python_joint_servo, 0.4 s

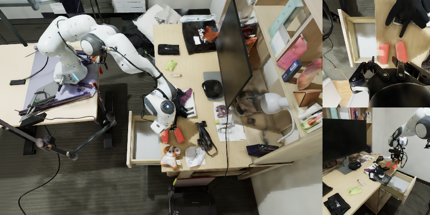R joints -22 59 -26 -75 27 127 42, 552 -475 71, -2 2 -100, 100 -8 -3, 67. Camera 475 -904 1275, 6 44 -90, 99 -10 1
arm.servo_j([-0.385, 1.028, -0.448, -1.315, 0.478, 2.209, 0.725])
arm.gripper.move(0.067)

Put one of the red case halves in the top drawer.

arm.servo_j([-0.416, 1.114, -0.414, -1.253, 0.497, 2.261, 0.701])
arm.gripper.move(0.068)
